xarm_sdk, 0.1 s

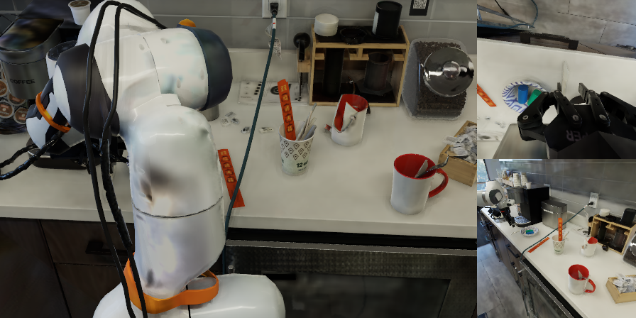R 520 315 76, 20 3 -98, -15 99 0, 45. Camera -465 -130 901, 78 10 -62, 11 -99 -2
arm.set_servo_cartesian([520.0, 314.8, 75.8, -179.9, 11.7, -171.5])
arm.set_gripper_position(431)

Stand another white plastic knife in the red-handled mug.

arm.set_servo_cartesian([522.7, 315.4, 52.0, -179.9, 11.6, -170.8])
arm.set_gripper_position(429)
